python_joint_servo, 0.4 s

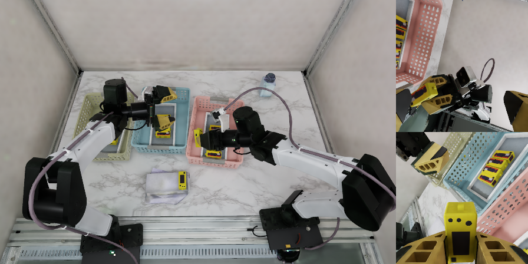R joints 37 74 39 3 -30 29, 257 -19 168, 33 83 -45, 53 -56 -64, 25. L joints -13 90 59 2 64 -75, 341 63 239, 15 -97 -20, 24 -16 96, 93. Camera -118 41 856, 50 -7 -86, -11 -99 1
right.servo_j([0.640, 1.291, 0.689, 0.054, -0.516, 0.510])
right.gripper.move(0.025)
left.servo_j([-0.220, 1.567, 1.029, 0.030, 1.121, -1.316])
left.gripper.move(0.093)

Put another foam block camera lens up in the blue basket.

right.servo_j([0.408, 1.502, 0.592, 1.046, -1.031, 0.576])
right.gripper.move(0.014)
left.servo_j([-0.361, 1.623, 1.020, 0.264, 1.202, -1.728])
